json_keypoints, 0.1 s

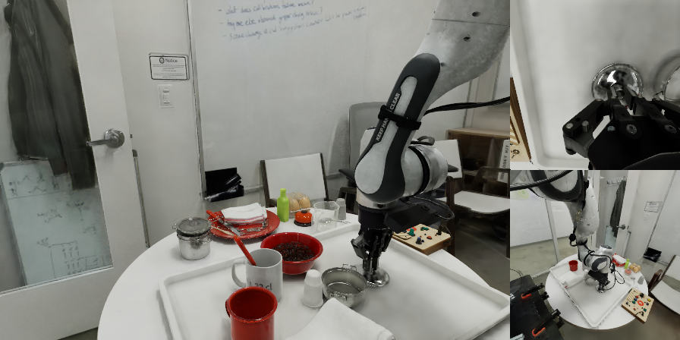R 566 -79 34, 0 0 -100, -5 100 0, 16. Camera 130 468 456, 85 -46 -26, -48 -88 -3
{"arm": {"points": [565.6, -79.3, 154.3, 566.8, -97.1, 34.3, 565.0, -61.2, 34.3]}}

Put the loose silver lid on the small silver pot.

{"arm": {"points": [566.4, -89.7, 184.4, 567.2, -99.5, 64.4, 566.2, -79.3, 64.4]}}
